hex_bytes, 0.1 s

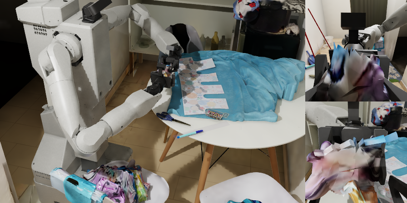R 75 980 1703, 33 -1 94, 94 -1 -33, 88. L 70 954 1703, -34 2 -94, -94 -1 34, 59. Camera 1140, 0 56 83, 100 0 0

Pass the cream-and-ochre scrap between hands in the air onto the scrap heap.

8018037FA80080080009480080080080080080064A
